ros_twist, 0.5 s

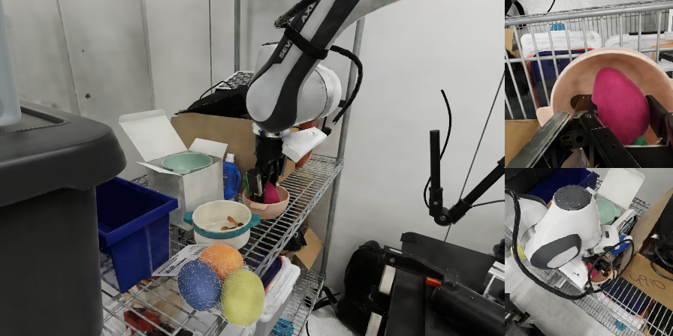R 659 -198 56, 9 -10 -99, 1 99 -10, 50. Camera 347 328 365, 52 -77 -37, -82 -57 3

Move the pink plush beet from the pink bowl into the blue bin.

twist: {linear: {x: 0.034, y: 0.084, z: 0.162}, angular: {x: 0.09, y: -0.09, z: 0.64}}
gripper: {position: 0.010}
